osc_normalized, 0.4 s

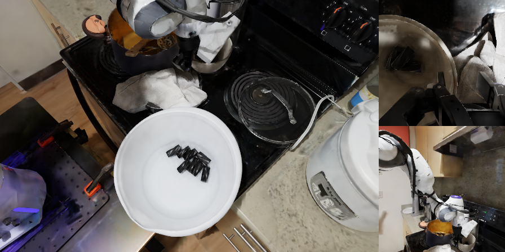R 585 -89 76, 17 1 -99, -98 -9 -17, 42. Camera 187 -409 660, 35 29 -89, 65 -76 0

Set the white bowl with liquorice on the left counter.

[0.001, -0.001, -0.007, 0.003, 0.000, -0.003, -0.01]
